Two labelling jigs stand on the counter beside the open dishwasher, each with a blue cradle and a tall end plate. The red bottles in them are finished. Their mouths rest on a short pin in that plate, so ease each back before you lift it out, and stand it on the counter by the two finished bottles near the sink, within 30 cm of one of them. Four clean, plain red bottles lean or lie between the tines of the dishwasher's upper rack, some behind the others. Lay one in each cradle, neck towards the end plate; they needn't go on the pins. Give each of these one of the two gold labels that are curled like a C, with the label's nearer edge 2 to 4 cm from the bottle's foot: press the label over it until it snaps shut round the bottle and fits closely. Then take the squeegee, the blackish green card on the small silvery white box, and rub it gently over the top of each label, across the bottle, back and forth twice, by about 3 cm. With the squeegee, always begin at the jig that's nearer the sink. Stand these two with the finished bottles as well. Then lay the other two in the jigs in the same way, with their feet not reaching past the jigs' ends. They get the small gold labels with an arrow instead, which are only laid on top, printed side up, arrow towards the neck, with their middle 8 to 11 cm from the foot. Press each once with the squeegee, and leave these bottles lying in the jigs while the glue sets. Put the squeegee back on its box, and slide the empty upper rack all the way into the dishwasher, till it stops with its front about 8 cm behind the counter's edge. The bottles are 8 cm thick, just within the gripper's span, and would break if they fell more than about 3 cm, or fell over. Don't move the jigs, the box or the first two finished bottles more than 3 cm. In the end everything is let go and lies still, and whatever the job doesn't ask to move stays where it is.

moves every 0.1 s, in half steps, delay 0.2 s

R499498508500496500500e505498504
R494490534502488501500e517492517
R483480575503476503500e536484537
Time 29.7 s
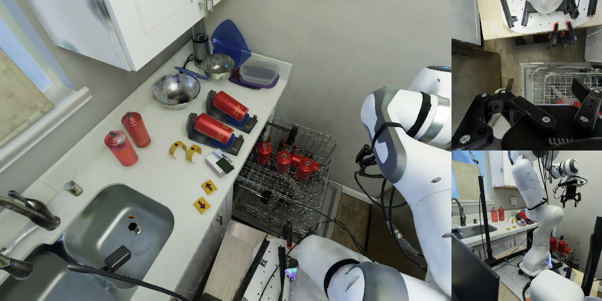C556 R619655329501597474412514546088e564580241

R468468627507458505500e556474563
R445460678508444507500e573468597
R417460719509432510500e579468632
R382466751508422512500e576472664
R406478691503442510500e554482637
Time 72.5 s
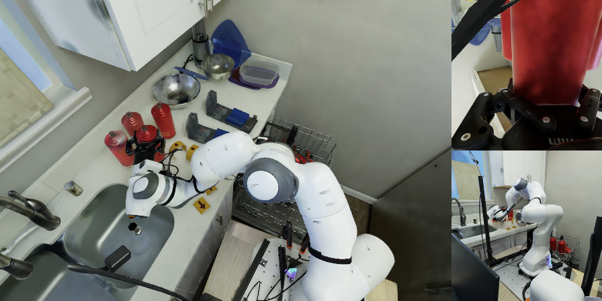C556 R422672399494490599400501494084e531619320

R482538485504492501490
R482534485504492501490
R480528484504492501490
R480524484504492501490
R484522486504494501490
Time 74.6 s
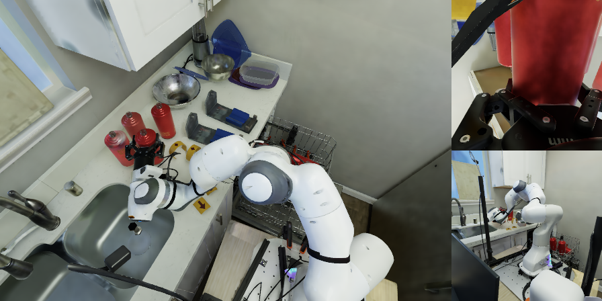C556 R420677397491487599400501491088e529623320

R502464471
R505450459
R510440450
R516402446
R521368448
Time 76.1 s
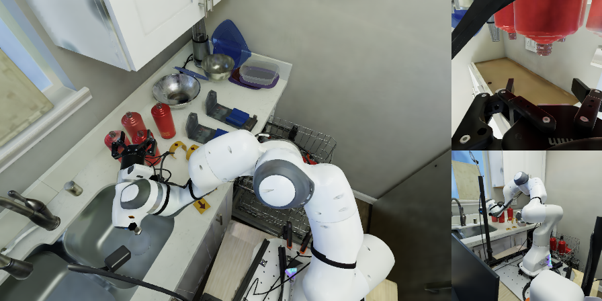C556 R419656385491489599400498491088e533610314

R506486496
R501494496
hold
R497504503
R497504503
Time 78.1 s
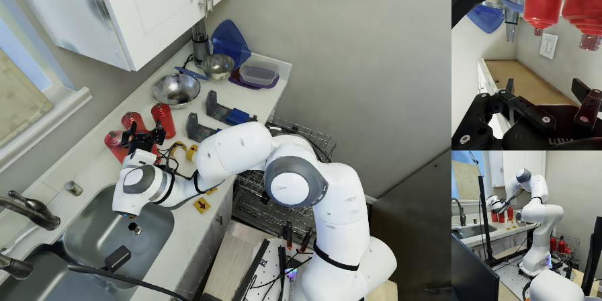C556 R431650394502497600401515503088e539604314

R609438551463522450500e555446471
R610438543460518451500e555448467
R607440533458514452500e552450464
R602442523457510454500e549452460
R595442514456506458500e546454457
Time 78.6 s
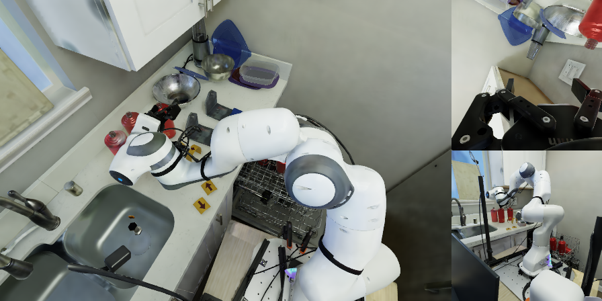C556 R451640405520517597411544511088e548595310

R585444506457502461500e540458455
R575448500457498465500e536462454
R566452495462494469500e533466457
R557456491465492472500e529470457
R547462488470490476500e525474462
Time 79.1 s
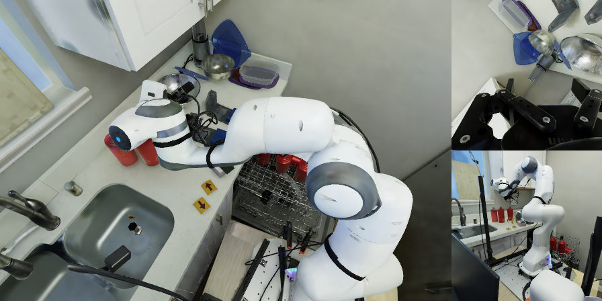C556 R465631408529535589423564500088e556589304

R538468489475492480500e519480466
R531474490480492484500e515484471
R524484492487496489500e510488480
R519492494493498491500e507492486
R516496497496500494500
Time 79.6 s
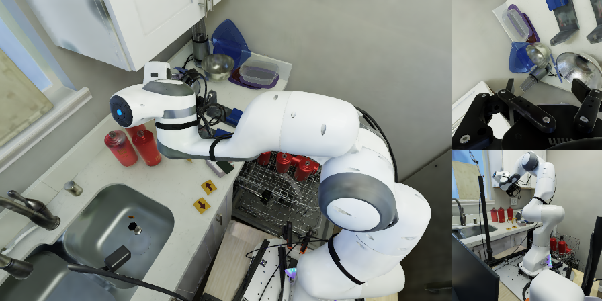C556 R472624407529548583433572482088e560584298

R513500499496500494500
R513500499
R513498499
R511498500
R509498499
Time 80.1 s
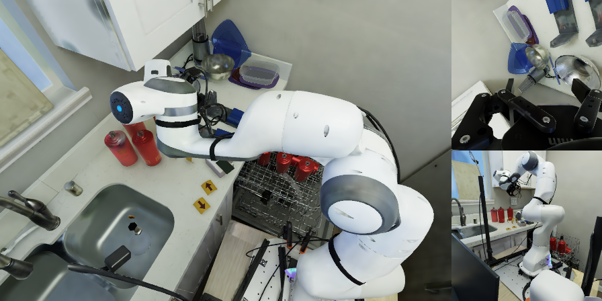C556 R473623406529549582434573480088e560584297

R505498498
R503500497
R503500497
hold
hold
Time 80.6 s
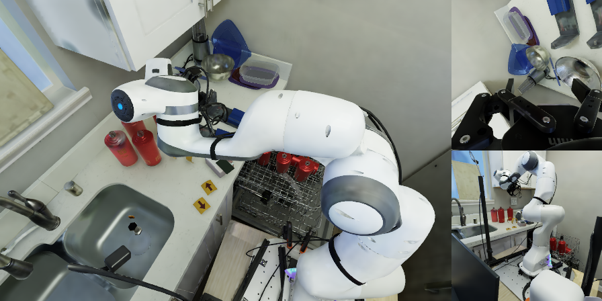C556 R474623407530550582435573479088e560584297

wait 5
R503504499e501500498
R506512502496500499500e502500501
R512524507491498497500e503500503
R519540513486496493500e506502507
R527556520480494490500e508502512
R529572526474490490500e511504517
R531586531469488491500e513506522
R534600534463484491500e516508527
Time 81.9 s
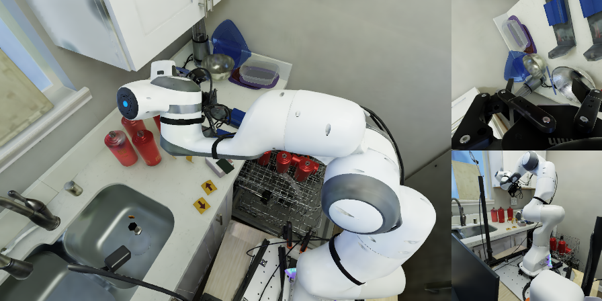C556 R478627407532554578438574475088e561584297

R538612535459482491500e518512532
R540622536456478492500e520514537
R543630533453476495500e521514540
R546634530449474498500e525516541
R550636527448474502500e527518542
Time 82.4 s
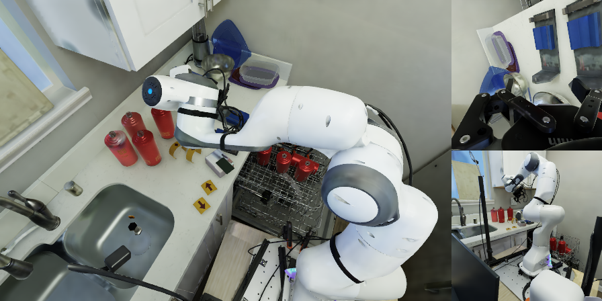C556 R490647411533569564448570451088e565584301

R553636524449472507500e531518543
R554634522449472511500e533520542
R557632519451472516500e538520542
R558630517454472521500e540522542
R560626518459472525500e544522542
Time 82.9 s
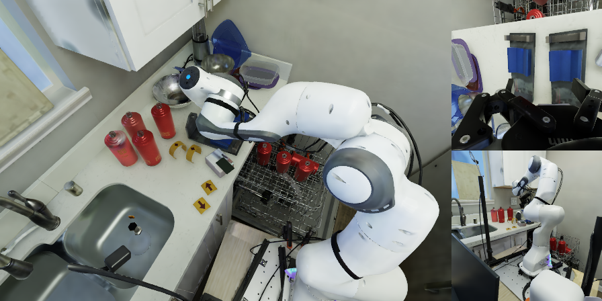C556 R504671413527588540457548424088e570586306

R562620517463472531500e547524541
R564616517468474535500e548524537
R568610519473476537500e551526536
R571604522480478537500e551526534
R575598523485480539500e552528532
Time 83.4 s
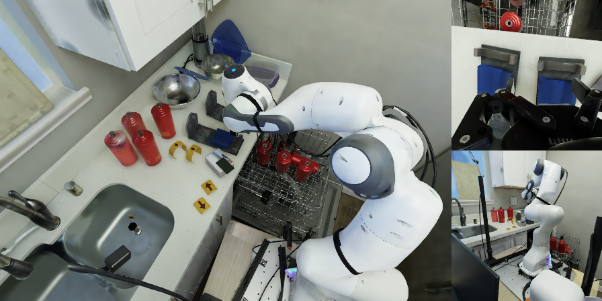C556 R519691415511598518463521409088e578589311

R580594525492484540500e555528531
R586590526496488539500e556528527
R595588527501492537500e557530525
R601586527506494534500e557530523
R608586525512498530500e557530519
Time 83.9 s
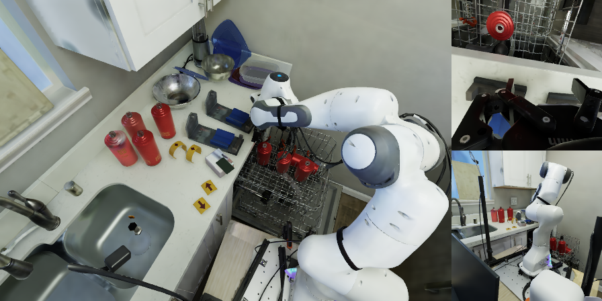C556 R538708417487599505470501405088e588592315

R616584521516500525500e558530517
R621584513518502521500e556530515
R626584506519504518500e555530512
R628582500519506511500e552528509
R629582492519508507500e550528508
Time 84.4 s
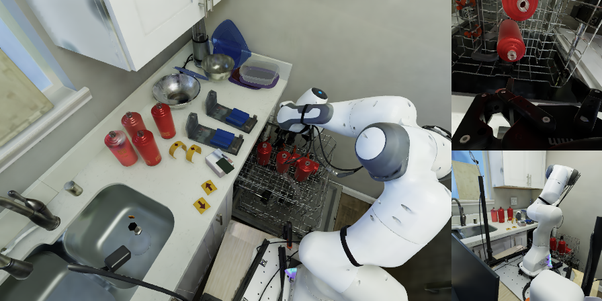C556 R563721420468594510469499405088e599596316

R627580485518510502500e549528505
R623578477517510500500e547528505
R620576470516510497500e545528504
R611574464513508494500e542528503
R602572461512508492500e539526504
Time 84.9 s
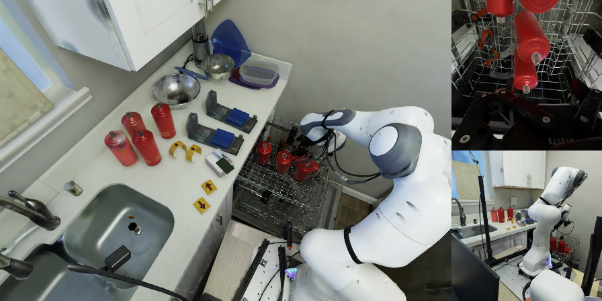C556 R593735416465591523461508408088e610599315

R592566459508506490500e535526504
R581562460507506492500e530524505
R570556462505504491500e528522504
R557550466503504491500e524522505
R543546471503502492500e521520508
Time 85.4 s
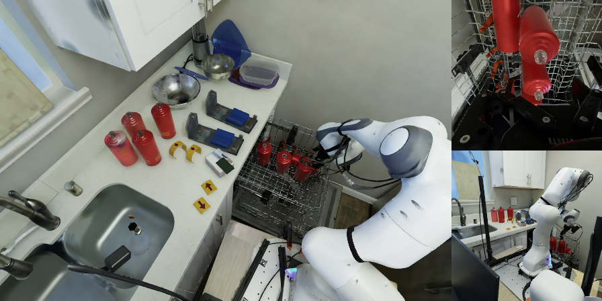C556 R615745406470590530455515412088e616602313

R527540478502502494500e515518510
R515532488e511518510
R503526499e507516511
R496522505
R491520507
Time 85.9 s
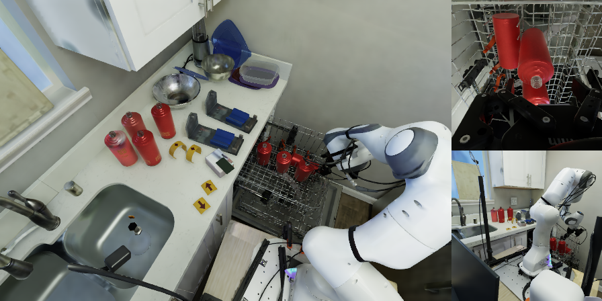C556 R624749400473591532453517414088e619603312

R491520507
R491520507
R491518507
R491514507
R495506509
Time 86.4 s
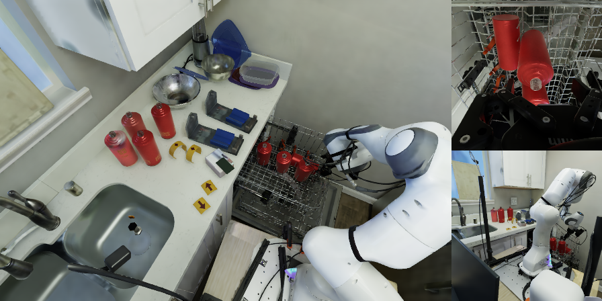C556 R624750400474591532453517413088e620603312

R499500508
R504498508
R507498505
R506498502
hold
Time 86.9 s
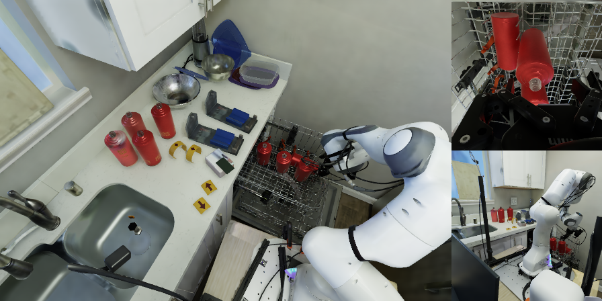C556 R622752401474591532454518413088e620605313

hold
hold
R496502499
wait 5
R496510505504494512500
R491522512510488525500
R489532517514484537500
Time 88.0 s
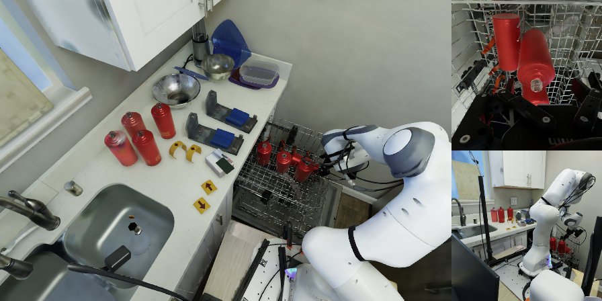C556 R623752401474591532454518413088e621606313

R492538523518482545500
R494540528521482548500
R492538533522482549500
R488536538522482549500
R487534540525482548500
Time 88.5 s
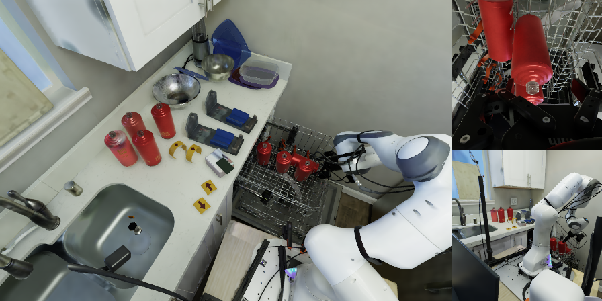C556 R621758401455583533460514410088e631613311

R485532541521486542500
R483530541519488535500
R480526537514492525500
R478520537512496515500
R474516529507498509500
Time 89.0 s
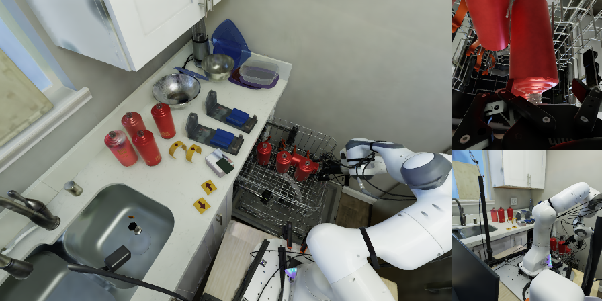C556 R618766404431565534466512407088e643632310

R473514522507498505500
R476510519506498502500
R482506515
R484506513e508520495
R485508512e508520495
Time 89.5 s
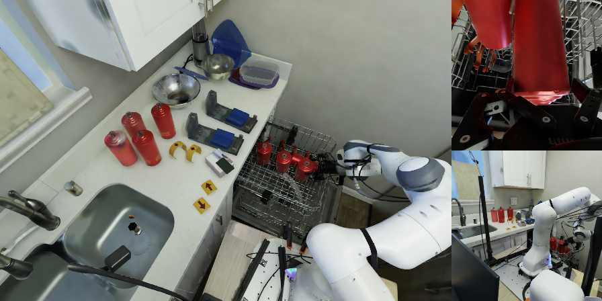C556 R614770409427558535466513407088e645641312

R485510512
R483510511
R488508510
R491506507
R495502507
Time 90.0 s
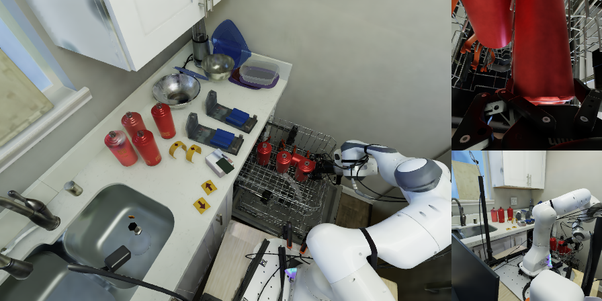C556 R612772410426558535467515407088e645643312

R496500505
R499500504
R499500504
R499498504
R499496502
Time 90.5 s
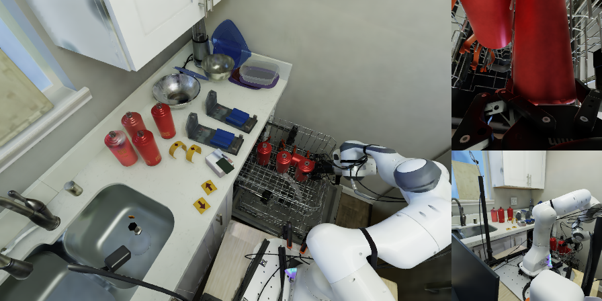C556 R611772410426558535467515407088e645644312

R502494501
R503494499
R503494497
R501496496
hold
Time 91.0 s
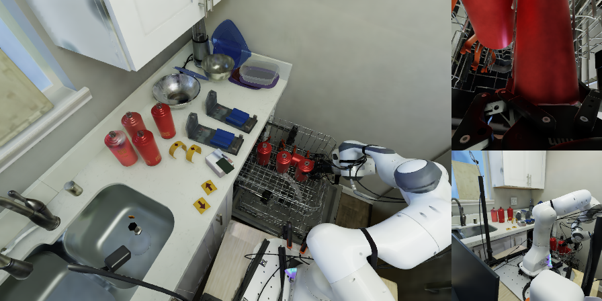C556 R611773411427558536467515407088e645645312

hold
hold
hold
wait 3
R502498501498498499472
R502498501498498499472
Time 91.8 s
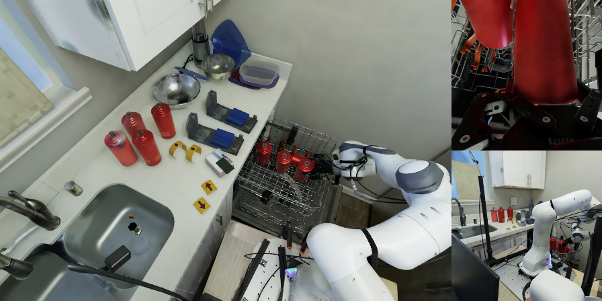C556 R611772411427558536466515407088e646645311

R500498500500498500475
R500498500500498500475
R500500500500498500475
hold
R496452494
R492406488
R488360485
R487322484
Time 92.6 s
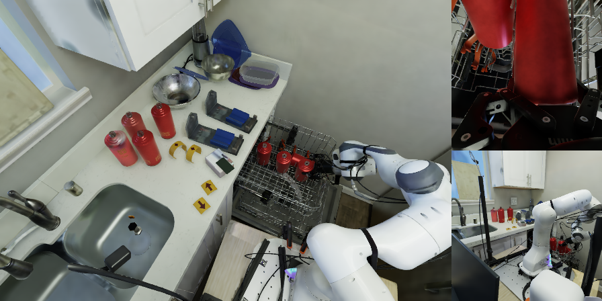C556 R611772411427558536467515407085e645643311

R491350484
R491342490
R491338497
R468326499499500508490
R471362498499500508490
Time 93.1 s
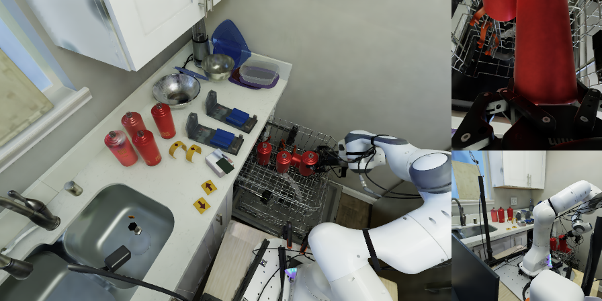C556 R611751411428560535468515407084e643627307

R455360494498498506490
R441368491498498506490
R428364493497496508490
R415356492497496508490
R407352491495496507490
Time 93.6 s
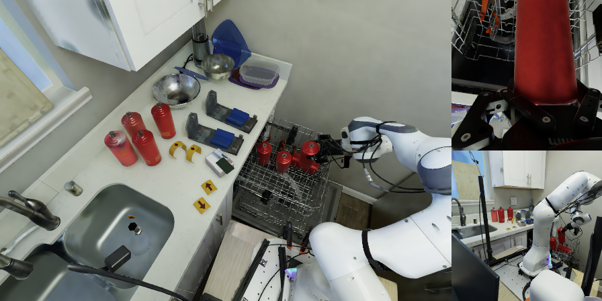C556 R604730412427560533469513406084e636612303

R404348490495496507490
R402346489495494507490
R402346487496494505490
R404348490496496505490
R405348492497496503490
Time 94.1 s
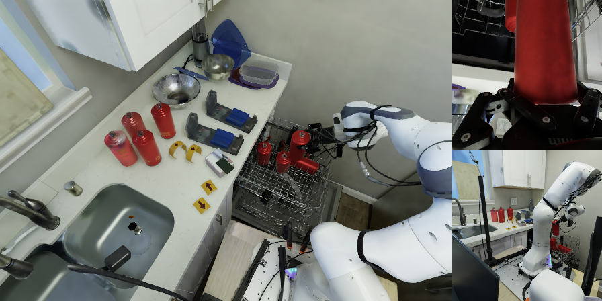C556 R585708411424559527473509404084e625599299

R407350493497496503490
R408350496497496503490
R407348498497496503490
R408348500497496503490
R407346504497498503490
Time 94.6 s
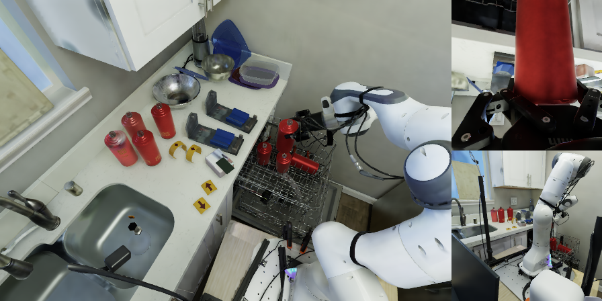C556 R565686410421558521477504403084e609587294

R407344510499498504490
R439374516
R437372519501498503490
R463398520
R478414524506500507490
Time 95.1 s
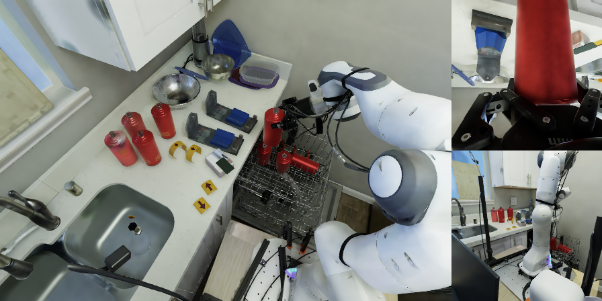C556 R547668407420559515481499402084e589579289

R495430526508502507490
R503436527507502509490
R503438527509502510490
R503438527508502512490
R502444524509500510490
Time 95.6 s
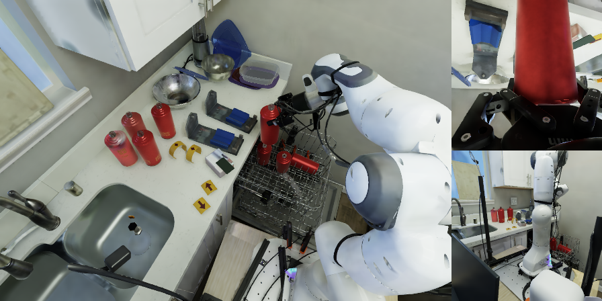C556 R543663406422561513481497402084e580578288

R500460517507500505490
R497480509
R497496503
R498506499
R501506498
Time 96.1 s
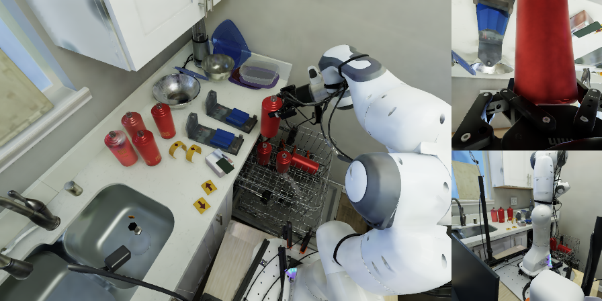C556 R544655410419557516481500402084e579578288

R503506499
R503506499
R503506499
R503506499
R503506499
R503504499
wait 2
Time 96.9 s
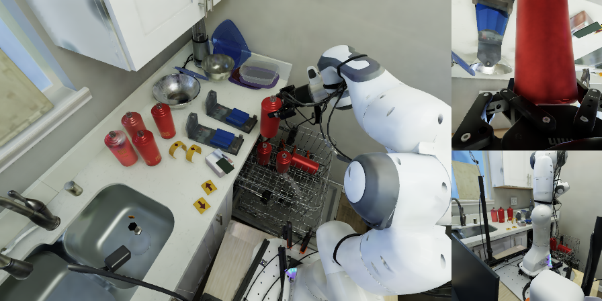C556 R543656410419557516481500402084e579578288

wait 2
R497502501e500500500
R493506502e498500499
R482510502499502497490e496500499
R473518505498506495490e492500497
R464524506496508492490e489498496
R452528508496512492490e485498494
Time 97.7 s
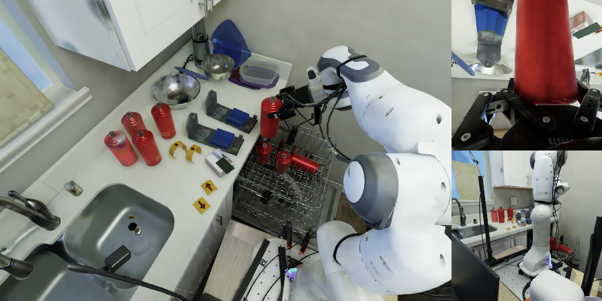C556 R543656409419557516481500402084e579578288

R447532506495514492490e481498493
R443536504493516491490e480498490
R444538501492518488490e479498488
R443538498492518488490e480498486
R444538494492520488490e479496482
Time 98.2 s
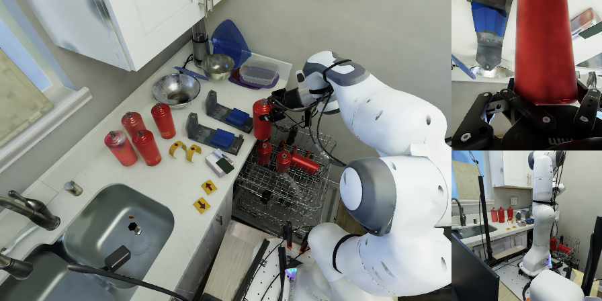C556 R536660410421559519477501403084e577578287

R444536490492520488490e480496480
R448536485492522488490e483496477
R451534482492520488490e484496475
R454532479493520489490e488496474
R460532477493520489490e490496475
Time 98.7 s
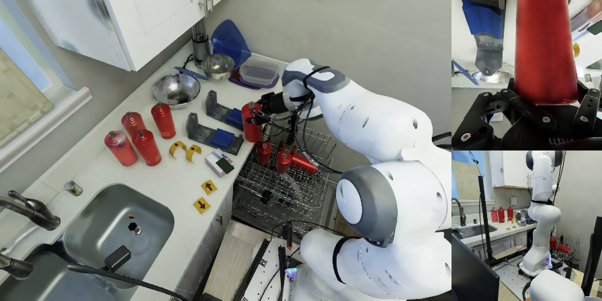C556 R524664410426563525468500405084e574577284

R465532474493518491490e494496476
R472532473493516491490e495496479
R478532473492514493490e496496482
R484530475492514493490e497498484
R491530478494512493490e498498489
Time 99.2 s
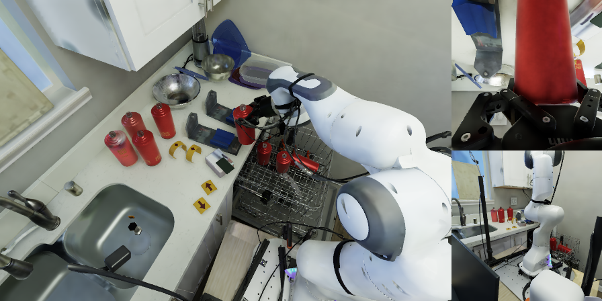C556 R517666409430565530462501408084e572577282

R494530481494508493490e499498491
R498528482494506493490
R500528483494506493490
R502528484494506493490
R500530483494506493490
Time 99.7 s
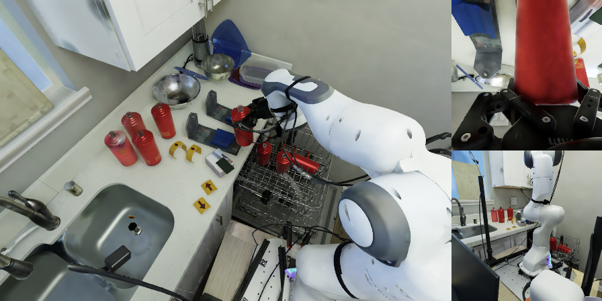C556 R515666408431565532458500409084e572577280

R497526484494504493490
R498518489496502494490
R502508494
R504502500
R506498502
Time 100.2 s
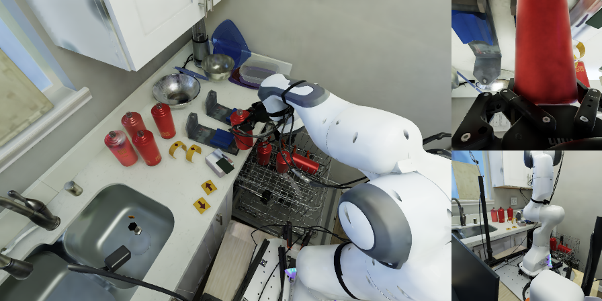C556 R514670406433567532456499410084e572577280

hold
hold
hold
hold
R493508502
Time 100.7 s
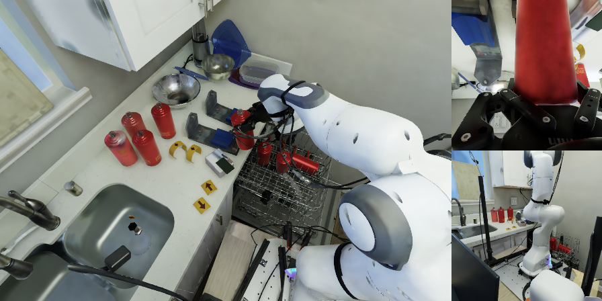C556 R515669406434568532456499410084e572577279

R490516505
R490524505
R490534505
R491540507
R491544507
R490534509
R490524509
R472518517498498489490
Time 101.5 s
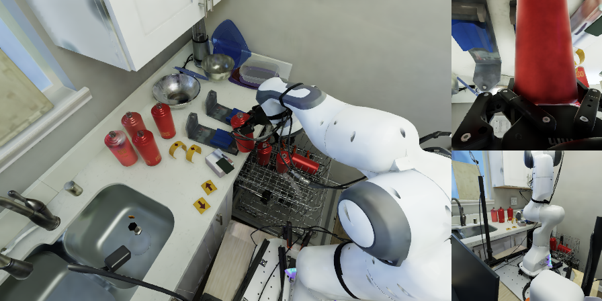C556 R515674405435570531455498411084e572577281

R456516526492498476490
R439516533485498465490
R426512543482498463490
R424516549482500463490
R429522553481502465490
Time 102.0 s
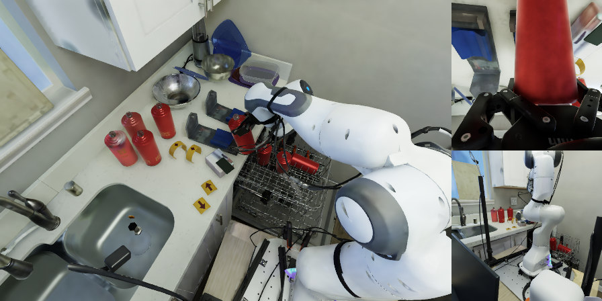C556 R513677405444578527456500410084e572577283

R432532552478502466490
R435538549475500465490
R440544546473500464490
R444548548473500462490
R445554546472500462490
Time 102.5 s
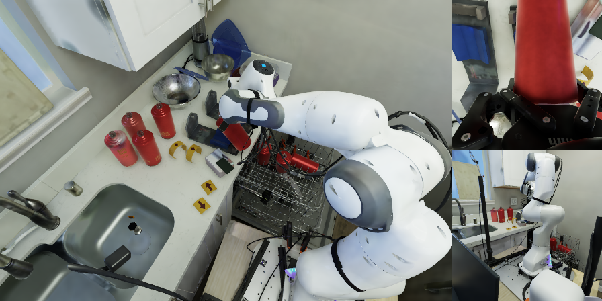C556 R501678409468593520455503411084e570581295

R445558544472500462490
R446564542470500459490
R451570541469500457490
R454576538472500460490
R458582538473500464490
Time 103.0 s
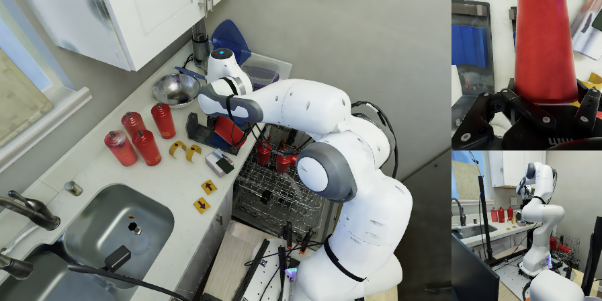C556 R492683414496600506455504411084e561593313

R470570529479500475490
R476572523482500485490
R483568517486498491490
R487562512488498493490
R488556508489498496490
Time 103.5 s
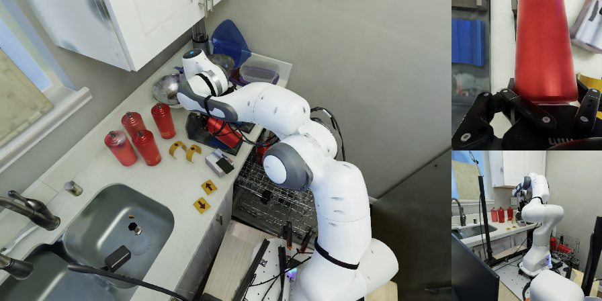C556 R486691419513599497455504411084e549610326

R489558507491498497490
R490560505492498499490
R490562505492496499490
R490562503492496497490
R490564503492496497490
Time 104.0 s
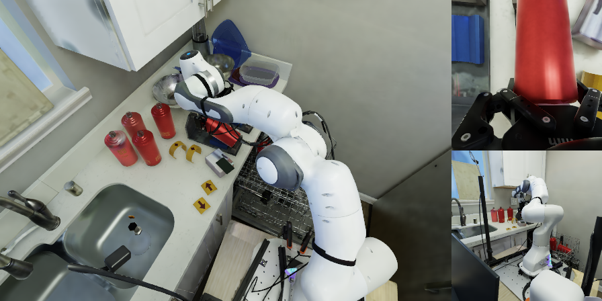C556 R484694421515599496455503411084e546616328

R490564503491496497490
R493560502491496497490
R496556500490496498490
R499552497492496499490
R501548496492496499490
